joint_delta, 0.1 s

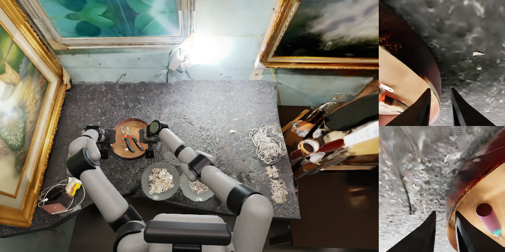R joints -33 -35 -29 -33 -120 -43 -57, 492 210 23, 27 2 -96, -7 100 0, 21. L joints 59 160 28 -82 -39 -21 12, 487 428 21, 36 1 -93, -4 100 -1, 22. Camera -48 -11 1160, 48 3 -88, 5 -100 0

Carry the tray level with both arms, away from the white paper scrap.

R498503488499518510501503 L501500502502500498503502
